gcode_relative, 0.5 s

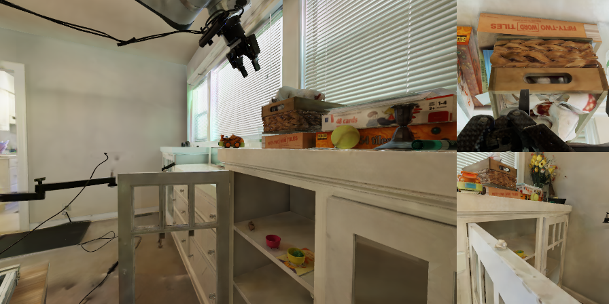R 679 -8 658, 58 -8 -81, 15 99 2, 66. Camera 192 -462 394, 64 77 -3, 77 -64 0

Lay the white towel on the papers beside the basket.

G91 G1 X34.6 Y0.0 Z33.1 A-0.9 B-3.0 C-0.2 S66.1
